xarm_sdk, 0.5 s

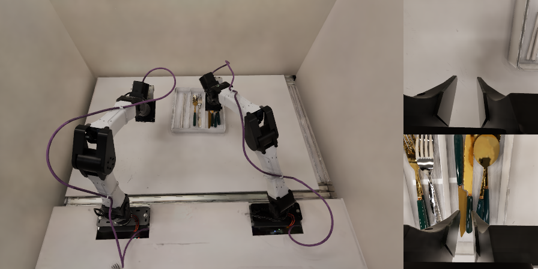R 496 -72 70, 52 -2 -85, -5 -100 -1, 19. L 412 229 108, 51 -3 -86, -5 -100 0, 30. Camera -186 10 954, 52 -2 -86, -3 -100 1
right.set_servo_cartesian([495.7, -71.6, 69.9, -179.3, -31.5, -3.4])
right.set_gripper_position(202)
left.set_servo_cartesian([412.0, 229.5, 108.2, 179.8, -31.0, -2.8])
left.set_gripper_position(316)

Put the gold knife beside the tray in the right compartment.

right.set_servo_cartesian([476.8, -97.5, 104.3, -179.5, -31.1, -3.1])
right.set_gripper_position(318)
left.set_servo_cartesian([412.5, 229.5, 107.6, 179.8, -30.9, -2.8])
left.set_gripper_position(319)
